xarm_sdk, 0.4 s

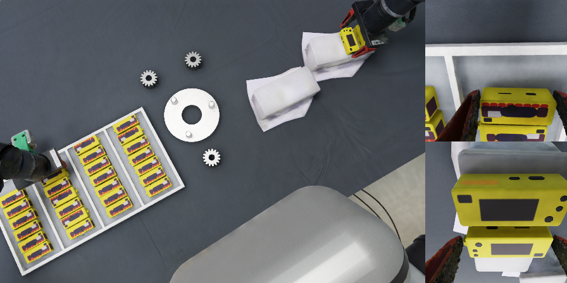R 368 -477 86, 7 25 -96, -95 30 1, 71. L 495 283 25, 0 0 -100, -9 -100 0, 60. Camera 217 8 919, 15 -10 -98, -55 -84 0
right.set_servo_cartesian([368.2, -476.6, 86.0, 179.7, 15.4, -107.5])
right.set_gripper_position(697)
left.set_servo_cartesian([495.5, 283.4, 24.5, -179.8, 0.0, -5.0])
left.set_gripper_position(588)

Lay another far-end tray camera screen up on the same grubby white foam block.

right.set_servo_cartesian([371.3, -460.2, 116.8, 180.7, 20.5, -105.1])
right.set_gripper_position(725)
left.set_servo_cartesian([497.8, 268.0, 66.2, -184.6, 2.9, -2.4])
left.set_gripper_position(459)
